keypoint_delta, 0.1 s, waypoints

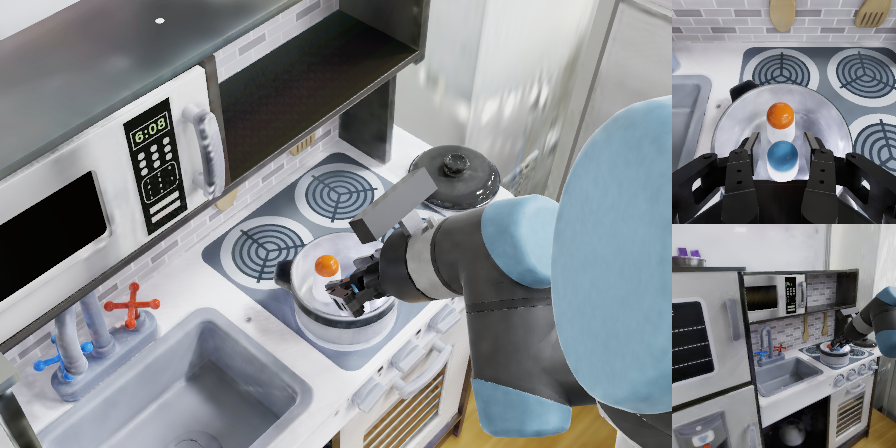R 19 721 575, -50 74 45, 67 0 74, 39. Camera 782, 0 74 67, 100 0 0

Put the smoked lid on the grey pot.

R504481496497500496503501503
